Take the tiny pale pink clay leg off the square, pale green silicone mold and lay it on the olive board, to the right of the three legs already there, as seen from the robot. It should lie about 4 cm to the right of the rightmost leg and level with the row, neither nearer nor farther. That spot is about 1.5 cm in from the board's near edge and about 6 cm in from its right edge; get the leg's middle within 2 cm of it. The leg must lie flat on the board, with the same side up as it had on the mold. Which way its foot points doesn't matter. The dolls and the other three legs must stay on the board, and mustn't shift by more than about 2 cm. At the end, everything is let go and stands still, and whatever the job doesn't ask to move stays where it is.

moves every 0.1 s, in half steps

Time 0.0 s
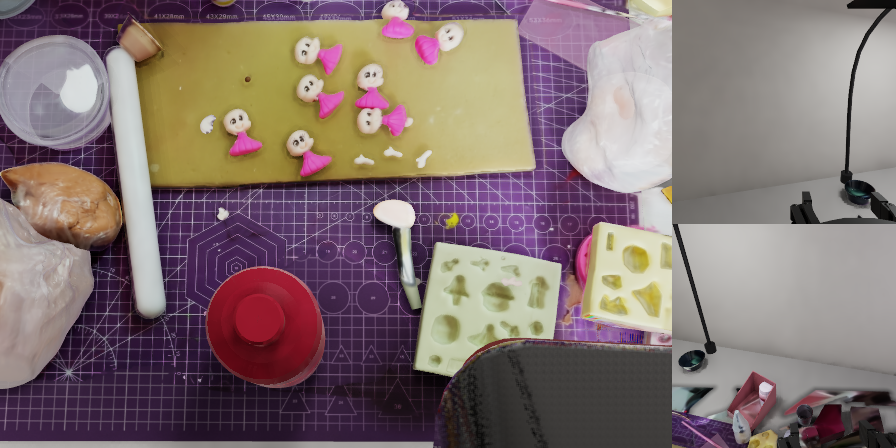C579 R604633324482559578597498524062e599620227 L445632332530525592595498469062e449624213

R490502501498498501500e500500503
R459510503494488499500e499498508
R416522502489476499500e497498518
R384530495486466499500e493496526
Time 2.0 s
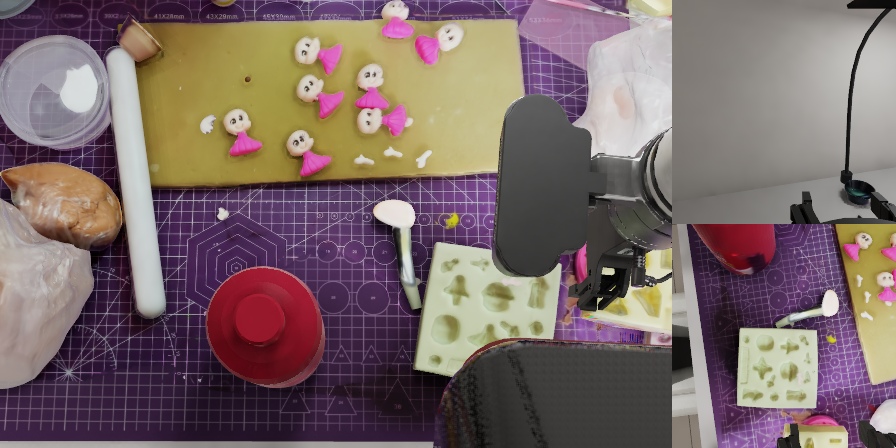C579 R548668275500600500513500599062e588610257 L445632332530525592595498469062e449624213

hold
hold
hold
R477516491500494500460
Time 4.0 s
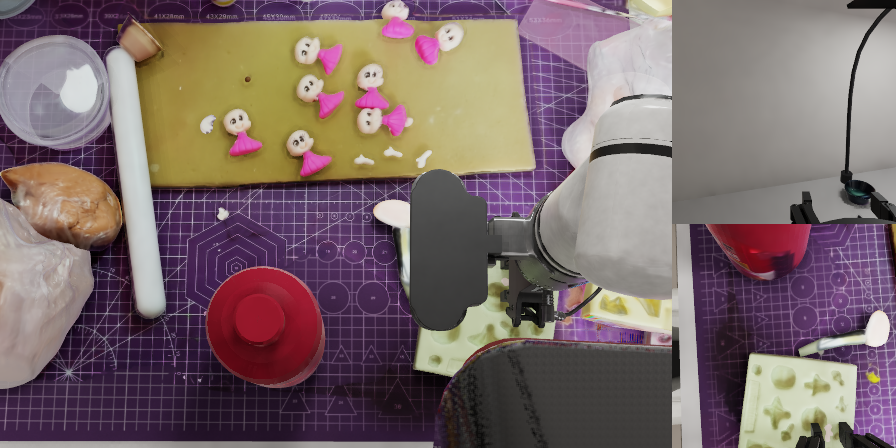C579 R537686272500600500505500600021e588607260 L445632332530525592595498469062e449624213

hold
hold
R500504500
R500508500
R500506500502498499492
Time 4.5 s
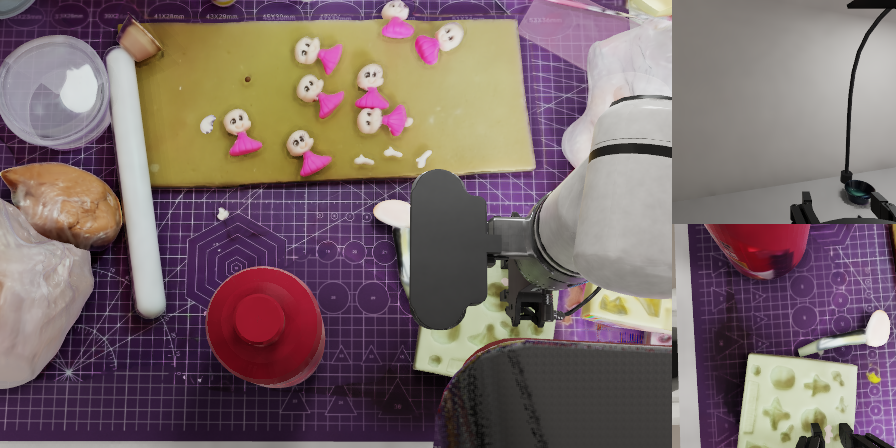C579 R537687272500600500505500600019e588607260 L445632332530525592595498469062e449624213

R500504500500498500492
R500504500500500500487e505488512
R501504502500502500491e506486513
R502502506
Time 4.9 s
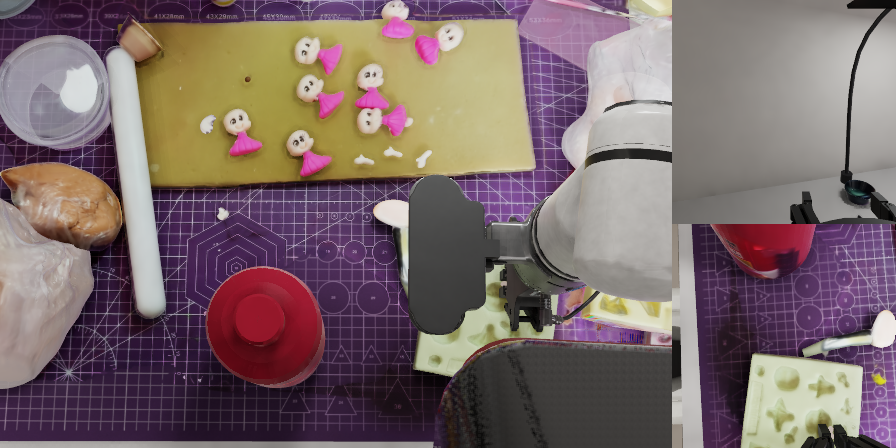C579 R537687271500600499504501600007e588606262 L445632332530525592595498469062e449624213

R502502506
R502492506
R502484506
R499446508
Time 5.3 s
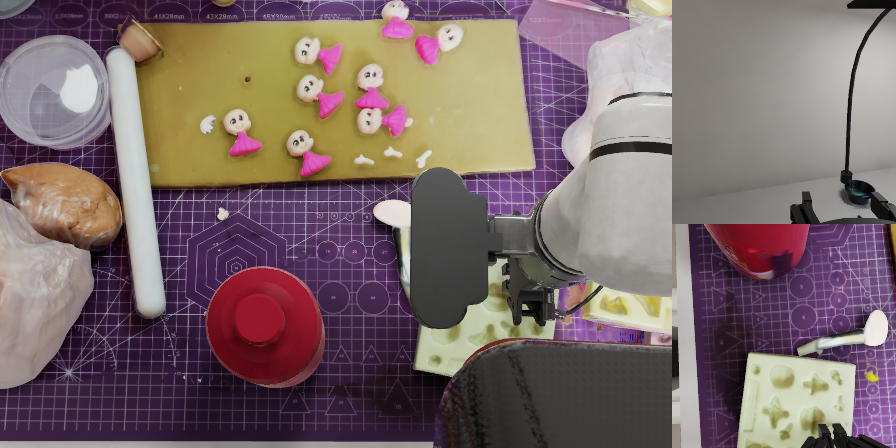C579 R537684272500600499505501600007e588605263 L445632332530525592595498469062e449624213

R496414511
R496444511
R501486502
hold
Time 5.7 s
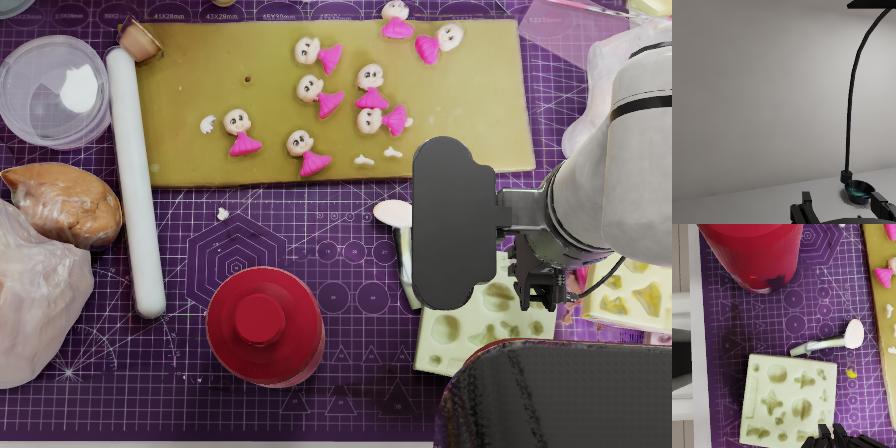C579 R536675274500600500505500600007e587601266 L445632332530525592595498469062e449624213

hold
R492500525
R484502555
R483500545
R481506539
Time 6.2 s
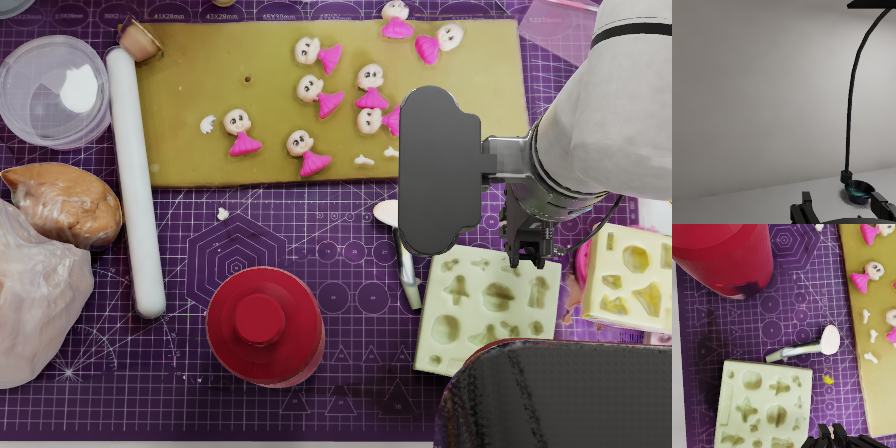C579 R535676283501600500505500600007e584598269 L445632332530525592595498469062e449624213

R477512553
R481506539
R481512534
R482522541
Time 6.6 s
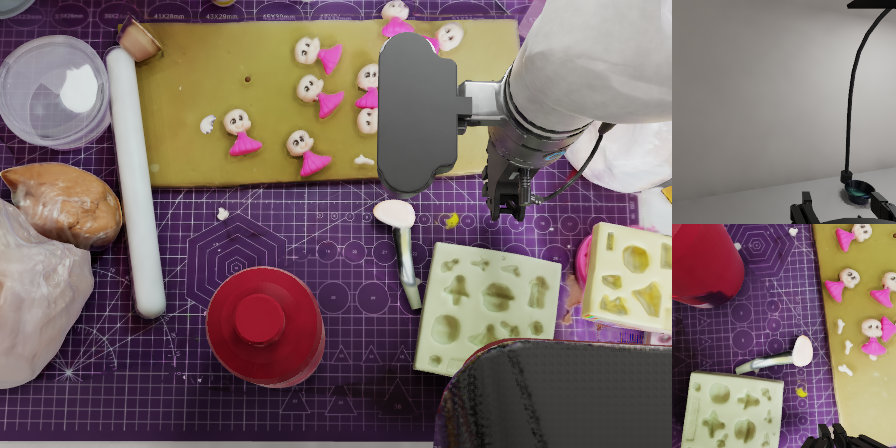C579 R532679292501600499505501600007e579596271 L445632332530525592595498469062e449624213

R481518539
R484520524e481486508
R486522514e487490506
R492520512
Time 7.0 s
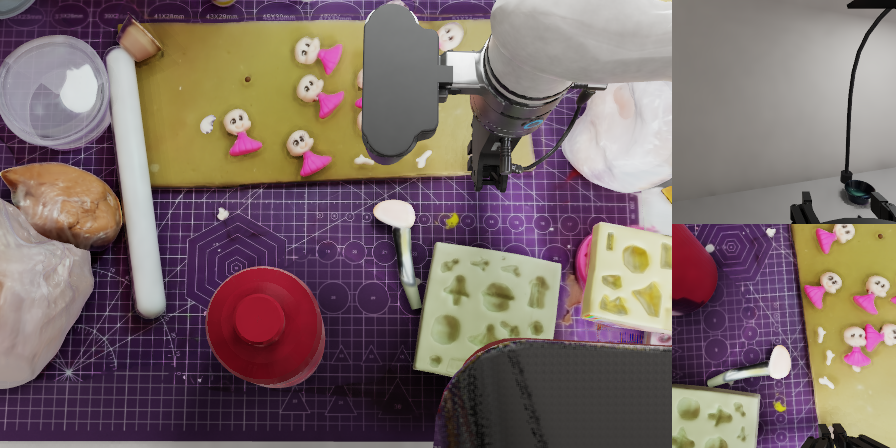C579 R530683298500600500505500600007e575594272 L445632332530525592595498469062e449624213

R492518509
R491514505
R491512505
R493510504
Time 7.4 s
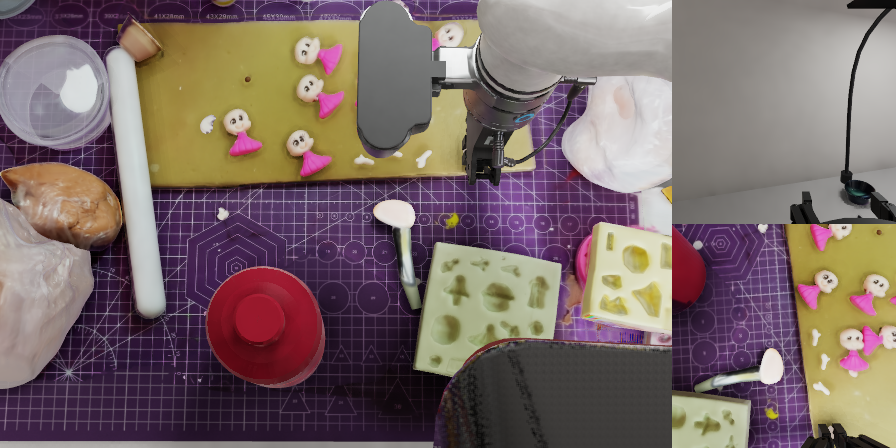C579 R530686300501600500505500600007e573594272 L445632332530525592595498469062e449624213

R493512501e498492504
R493514498e498492504
R497508500
hold
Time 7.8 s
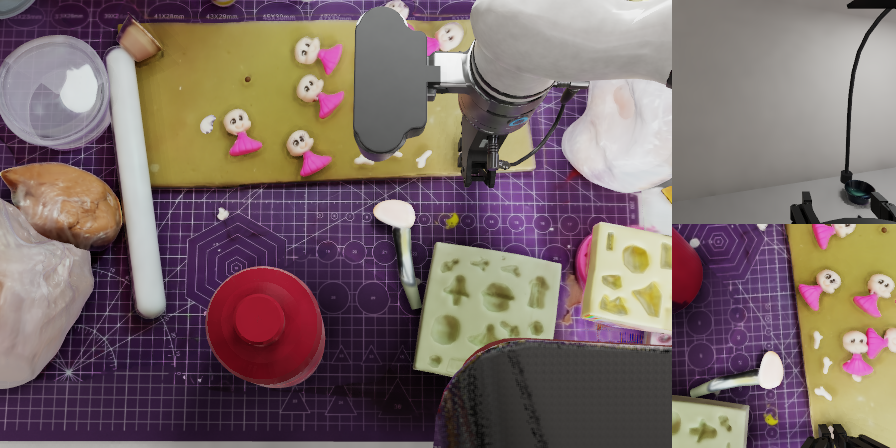C579 R529688300500600500504500600007e572593272 L445632332530525592595498469062e449624213

hold
hold
hold
R499500498500500500508
R499498498500500500508
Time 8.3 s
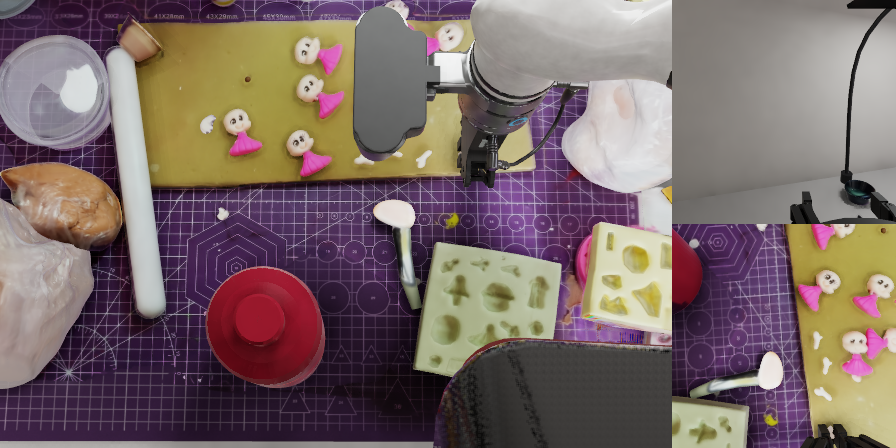C579 R529688300500600500505500600010e572593272 L445632332530525592595498469062e449624213

R500494500500498500506
R500492497
R500478500500500500509
R500466503500502500508
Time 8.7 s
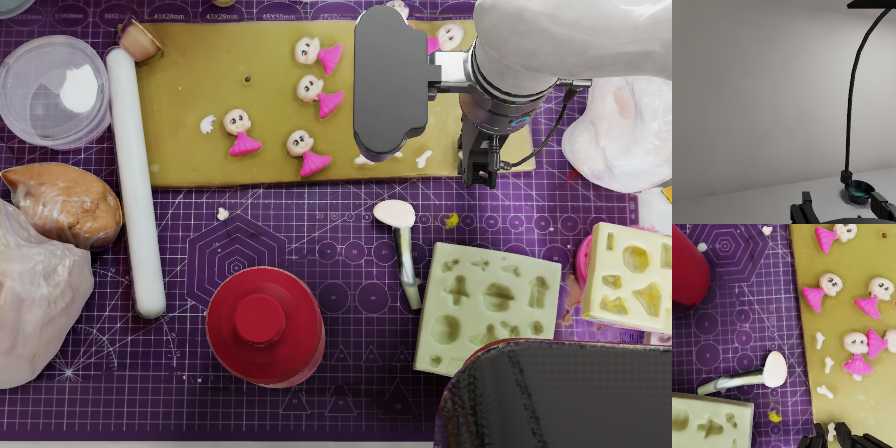C579 R529686299500600499504501600018e573592273 L445632332530525592595498469062e449624213

R499436506503500500505
R501412504e521450525
R504404507e516444526
R506402510
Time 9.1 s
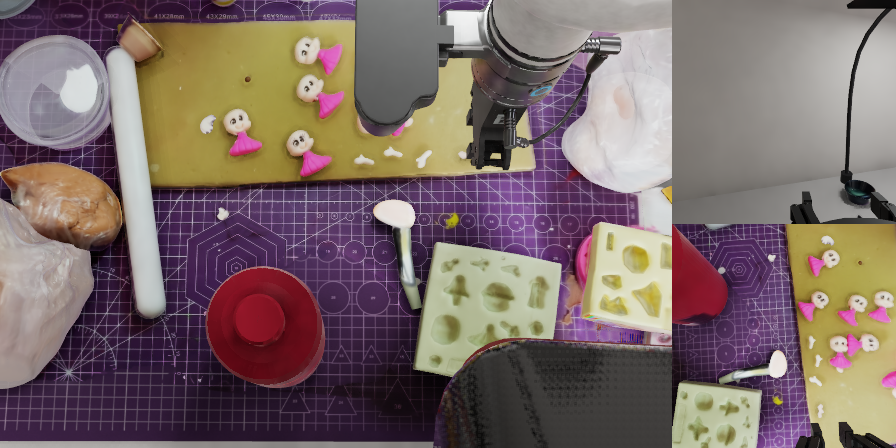C579 R529668299500600499504501600021e576584277 L445632332530525592595498469062e449624213

R504442507
R502482506
hold
hold
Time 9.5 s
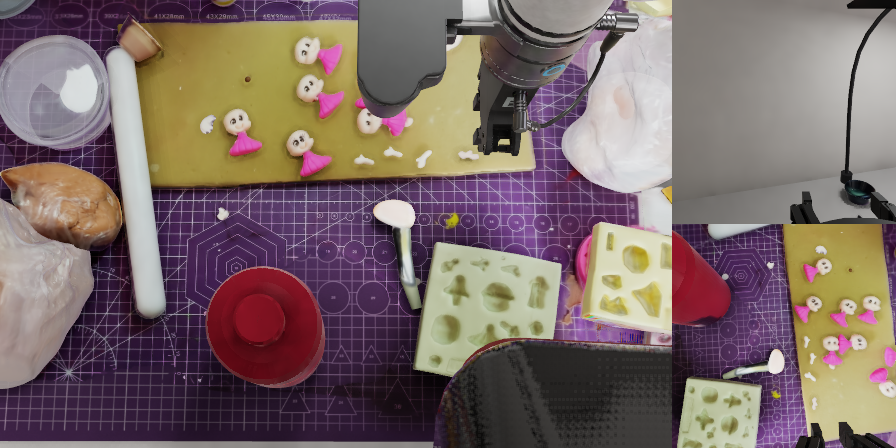C579 R529664300500600500504500600021e577581278 L445632332530525592595498469062e449624213

hold
hold
hold
hold
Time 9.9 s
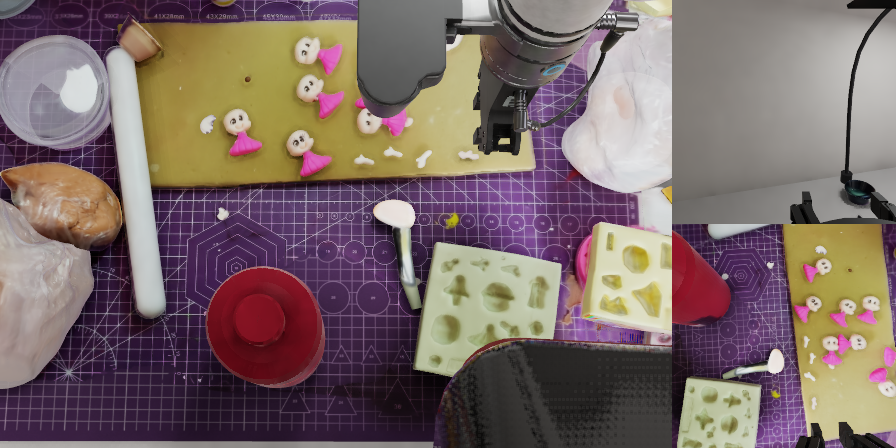C579 R529664300500600500504500600021e577581278 L445632332530525592595498469062e449624213

hold
hold
hold
hold
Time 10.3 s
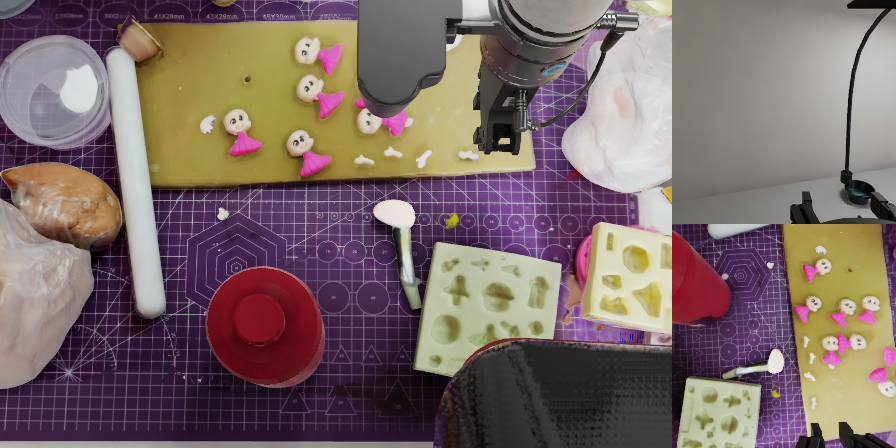C579 R529664300500600500504500600021e577581278 L445632332530525592595498469062e449624213

hold
hold
hold
hold
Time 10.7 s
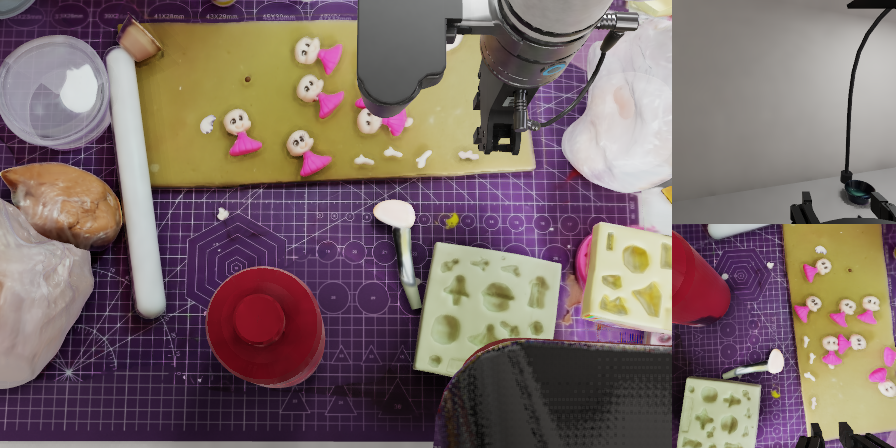C579 R529664300500600500504500600021e577581278 L445632332530525592595498469062e449624213

done
